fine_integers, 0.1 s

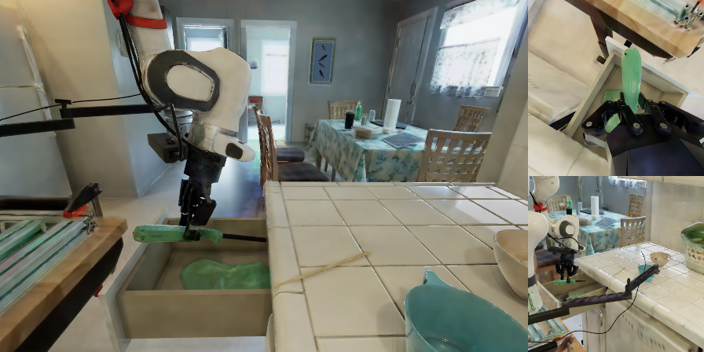R 277 215 -26, -28 -20 -94, -52 85 -2, 37. Camera 424 -229 263, 2 93 -36, 100 -1 1
27721,21544,-2645,7585,-27008,1621,3664

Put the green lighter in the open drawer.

31029,22505,-9166,7933,-28063,901,20
